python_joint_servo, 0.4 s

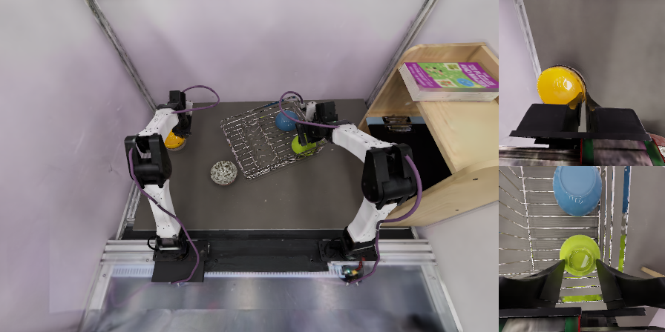R joints 11 106 74 -18 -6 -10, 457 -203 98, 61 24 -76, 39 -92 3, 66. L joints 1 124 102 -41 -11 8, 496 355 81, 44 20 -88, -2 -97 -23, 5. Camera -111 19 854, 49 3 -87, 0 -100 -4
right.servo_j([0.191, 1.844, 1.297, -0.306, -0.105, -0.180])
right.gripper.move(0.066)
left.servo_j([0.021, 2.162, 1.786, -0.717, -0.199, 0.146])
left.gripper.move(0.005)

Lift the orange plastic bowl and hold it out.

right.servo_j([0.190, 1.848, 1.305, -0.281, -0.109, -0.179])
left.gripper.move(0.000)
